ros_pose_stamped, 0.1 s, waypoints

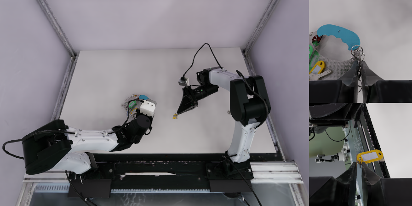R 249 -97 139, -30 91 -29, 24 -23 -94, 3. L 250 46 106, 88 -32 -35, -37 -92 -9, 2. Camera -115 -1 853, 49 3 -87, 0 -100 -3
right_pose: {position: {x: 0.2492, y: -0.0965, z: 0.1385}, orientation: {x: -0.782, y: -0.190, z: 0.050, w: 0.592}}
right_gripper: {position: 0.0032}
left_pose: {position: {x: 0.2504, y: 0.0464, z: 0.1063}, orientation: {x: 0.801, y: -0.181, z: 0.566, w: 0.074}}
left_gripper: {position: 0.0018}

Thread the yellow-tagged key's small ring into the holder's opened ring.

right_pose: {position: {x: 0.2490, y: -0.0959, z: 0.1396}, orientation: {x: -0.782, y: -0.193, z: 0.047, w: 0.591}}
right_gripper: {position: 0.0000}
left_pose: {position: {x: 0.2608, y: 0.0546, z: 0.1071}, orientation: {x: 0.790, y: -0.086, z: 0.605, w: 0.051}}
left_gripper: {position: 0.0000}
